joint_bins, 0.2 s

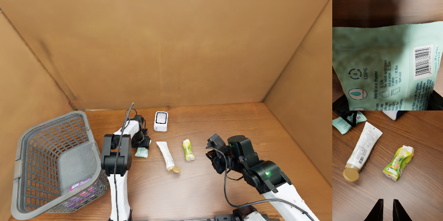R joints 19 50 53 -52 -12 -11, 232 -134 245, 57 40 -72, 58 -82 0, 11. L joints -4 128 93 -57 4 3, 408 200 16, -3 -6 -100, -14 -99 7, 63. Camera -40 59 851, 67 -2 -74, -5 -100 -2

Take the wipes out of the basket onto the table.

128 128 128 128 128 128 26 128 128 128 128 128 128 148
